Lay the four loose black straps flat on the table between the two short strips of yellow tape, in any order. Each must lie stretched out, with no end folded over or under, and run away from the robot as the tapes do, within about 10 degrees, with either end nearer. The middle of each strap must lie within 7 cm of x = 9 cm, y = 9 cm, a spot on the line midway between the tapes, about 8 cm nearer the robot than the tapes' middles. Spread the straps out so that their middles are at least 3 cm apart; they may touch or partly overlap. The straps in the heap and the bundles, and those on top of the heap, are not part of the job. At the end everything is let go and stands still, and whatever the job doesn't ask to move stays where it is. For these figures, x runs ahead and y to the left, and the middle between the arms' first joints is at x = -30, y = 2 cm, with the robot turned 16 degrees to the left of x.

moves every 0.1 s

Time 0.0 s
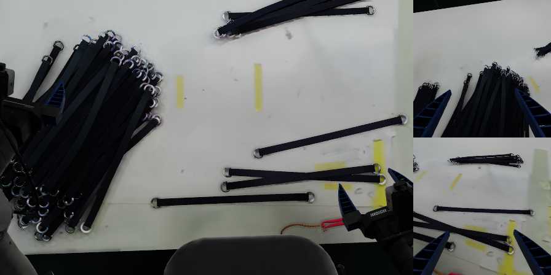C579 R578760278475560576595501530102e586689164 L418732322518559579598498479102e427725216

R498500502499497498500
R496501504497494495500
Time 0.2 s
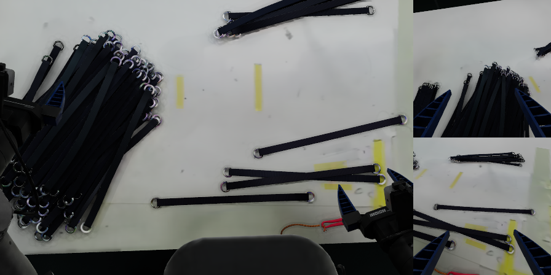C579 R578760278474562574595500533102e587690165 L418732322518559579598498479102e427725216

R490502510495486489484
R486503514493480485484
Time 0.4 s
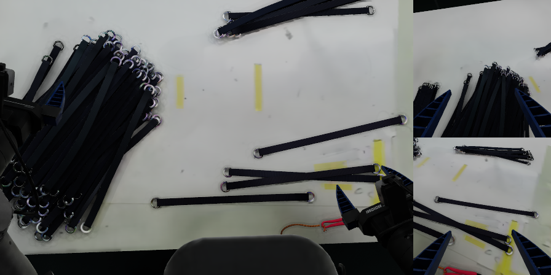C579 R576762279473568568590494543092e590692169 L418732322518559579598498479102e427725216

R480506520491473480474
R476510523489469476482
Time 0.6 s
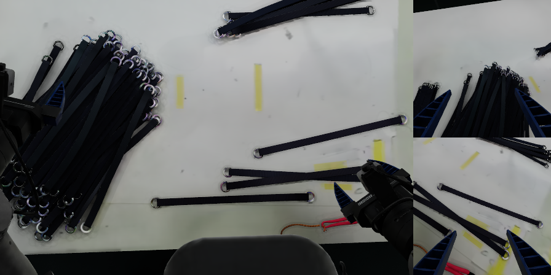C579 R573765282472578555578485561075e597696180 L418732322518559579598498479102e427725216

R474511527488467476472
R474513527488466476481
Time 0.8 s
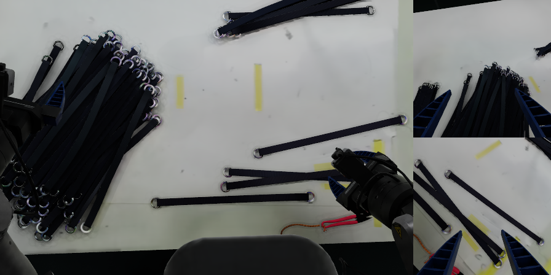C579 R568768286475588540559481578058e604700197 L418732322518559579598498479102e427725216

R476517527488466475474
R475519526488466475483
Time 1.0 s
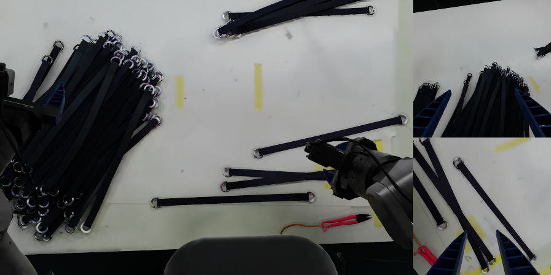C579 R564772291484595526535481592042e606703217 L418732322518559579598498479102e427725216

R475522526488466475490e484499603
R476526526488467475500e476485604
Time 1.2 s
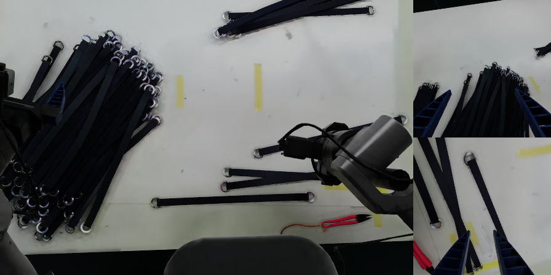C579 R558777295495599514510486599037e602703236 L418732322518559579598498479102e427725216

R483528523490471477500
R487527521491476480500
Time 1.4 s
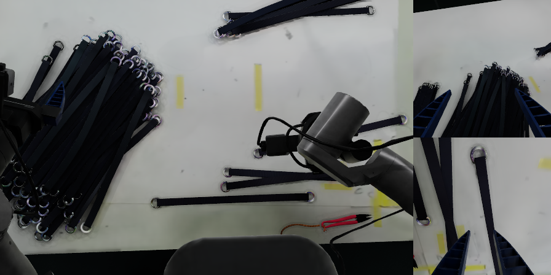C579 R556783299508599507488494599036e596700252 L418732322518559579598498479102e427725216

R488522512494485488500e467493541
R493515509497491493500
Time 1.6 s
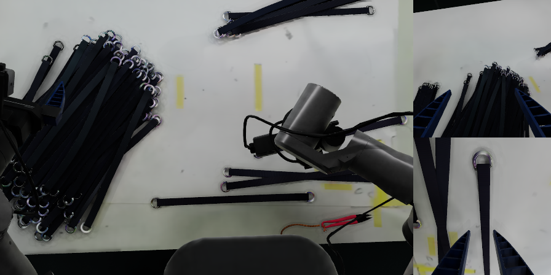C579 R553787301515599504479499598036e590699259 L418732322518559579598498479102e427725216

R499508504499496496500
R498503501
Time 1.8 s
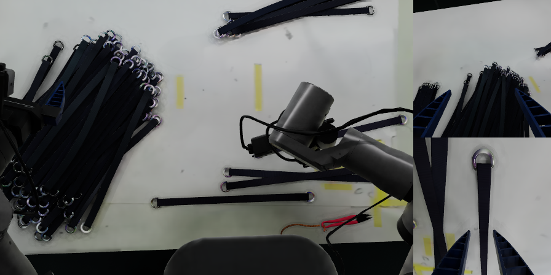C579 R553789302517598504477500597036e588699261 L418732322518559579598498479102e427725216

hold
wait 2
R499502501
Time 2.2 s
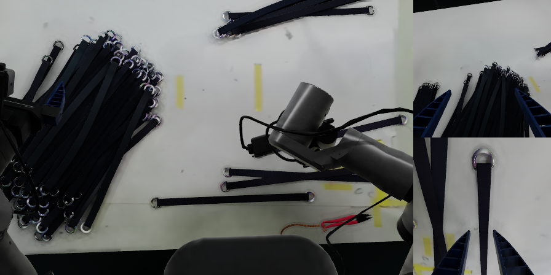C579 R553789302517598504477500597036e588699261 L418732322518559579598498479102e427725216

R499503502
R498503503
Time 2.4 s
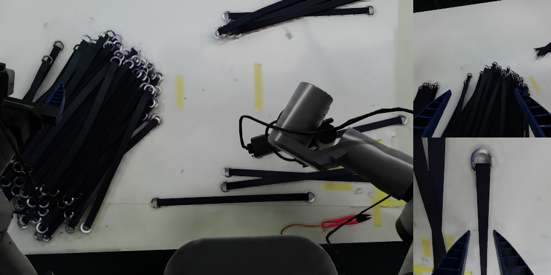C579 R553789302517598504477500597036e587699261 L418732322518559579598498479102e427725216

R499503502e501488511
R499503501e502485513
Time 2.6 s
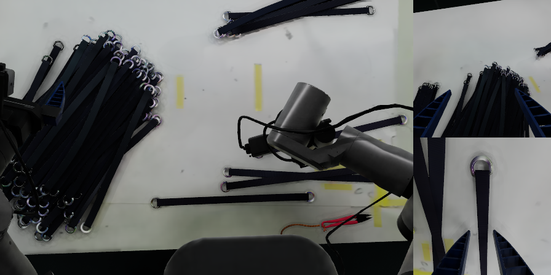C579 R552790302516599504477500597036e587698263 L418732322518559579598498479102e427725216

R504502503
R502503502
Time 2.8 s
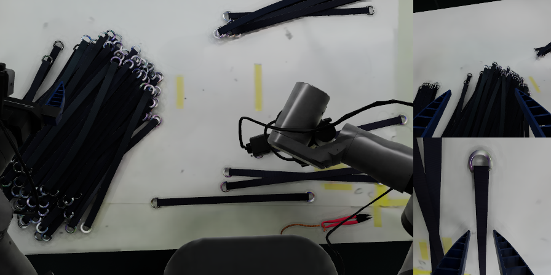C579 R553791303517598504477500597036e587696264 L418732322518559579598498479102e427725216

R501503501
R499503500e500489509
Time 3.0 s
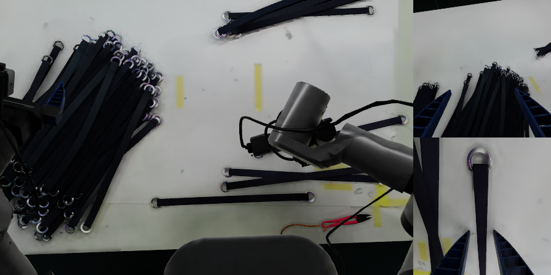C579 R552792302517599504477500597036e587695265 L418732322518559579598498479102e427725216

R499504500e500487511
R504503503
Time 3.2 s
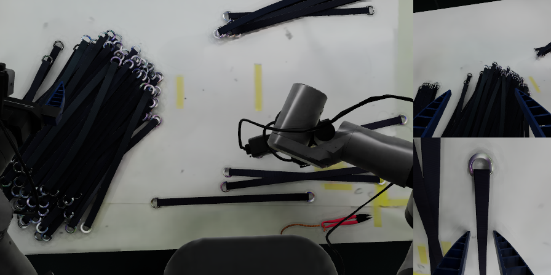C579 R552792302517598504477500597036e587693267 L418732322518559579598498479102e427725216

R503502502
R500500500
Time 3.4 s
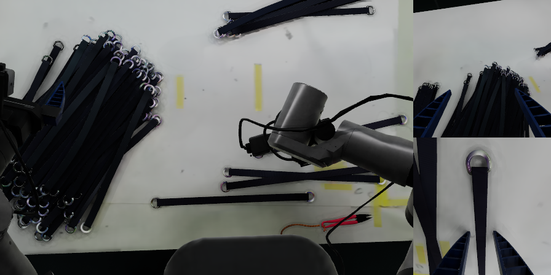C579 R553792303517598504477500597036e587693267 L418732322518559579598498479102e427725216

R500500500
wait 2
R500500499500500500464
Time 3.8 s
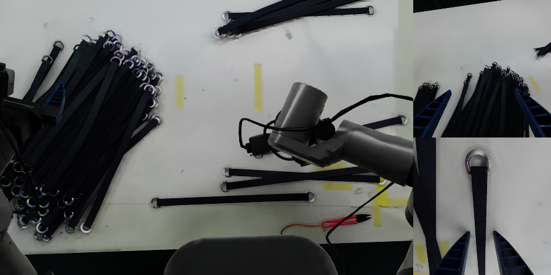C579 R553792303517598505477500597029e587693267 L418732322518559579598498479102e427725216

R500500499500500500464
R500500500500500500478
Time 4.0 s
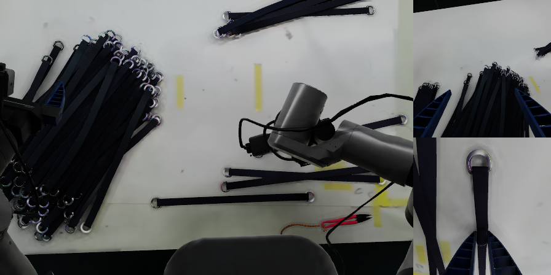C579 R553792303517598505477500597016e587693267 L418732322518559579598498479102e427725216

R500500500500500500485
R500500500500500500485
R500500500500500500485
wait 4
R493495501500498500490
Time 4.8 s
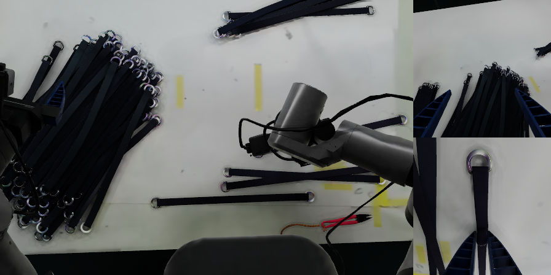C579 R552792303517598504477500597016e586693267 L418732322518559579598498479102e427725216

R486491502500496500490
R465493505500491501490
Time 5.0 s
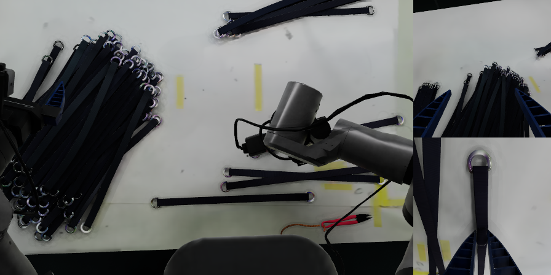C579 R549791303517598505473500596016e584693269 L418732322518559579598498479102e427725216

R452497507500487500490e465496519
R438499508500480500490e453495521
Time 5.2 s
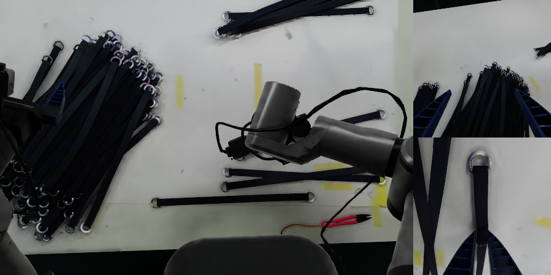C579 R538790304517598506463501593016e576693272 L418732322518559579598498479102e427725216

R434498510501474500490
R437499503501468501490
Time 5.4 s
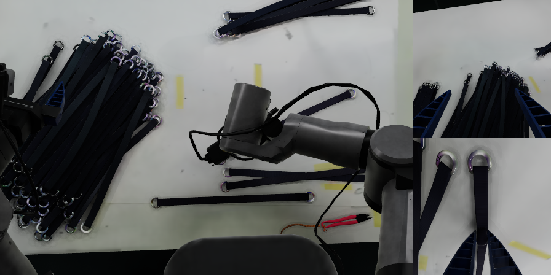C579 R525790306515598510444500583016e567692275 L418732322518559579598498479102e427725216

R446499497501465500490
R458500494500464500490
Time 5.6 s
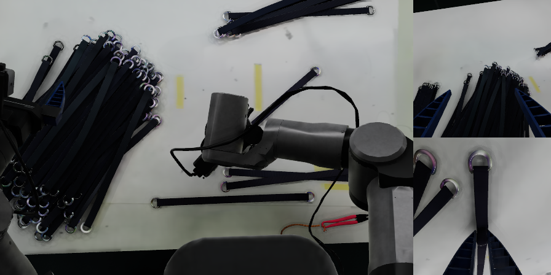C579 R515790305512598513425500566016e561692276 L418732322518559579598498479102e427725216

R461499494500464500490e479490507
R467499494501467500490e482489507
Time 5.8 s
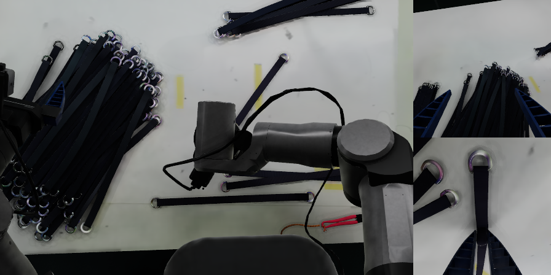C579 R508790304508598515411500545016e557690277 L418732322518559579598498479102e427725216

R468499495501468500490
R474500496500472500490
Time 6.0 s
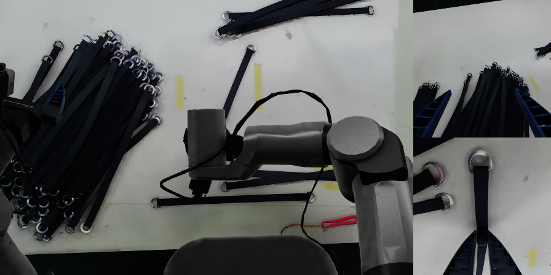C579 R502790303504598517403500524016e555689278 L418732322518559579598498479102e427725216

R477499497500476500490
R483500499500482500490
